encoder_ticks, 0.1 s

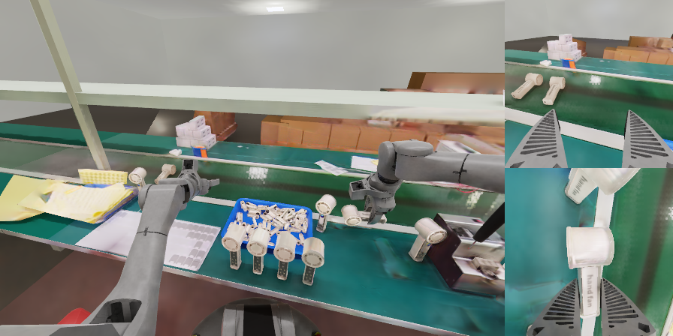R joints -13 -68 -85 -100 -10 -42 62, 352 -433 80, 32 -19 -93, 93 -10 35, 38. L joints 68 0 0 -101 -1 54 -1, 513 221 145, 90 -2 -44, -2 -100 2, 119. Base. Camera -240 26 605, 89 -2 -46, -2 -100 0
1898,1274,1077,914,1931,1566,2751,38,2819,2046,2047,894,2038,2664,2041,119,0,0,2048

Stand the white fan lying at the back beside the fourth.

1898,1274,1077,914,1931,1566,2751,25,2819,2046,2047,894,2038,2664,2041,119,-9,3,2048
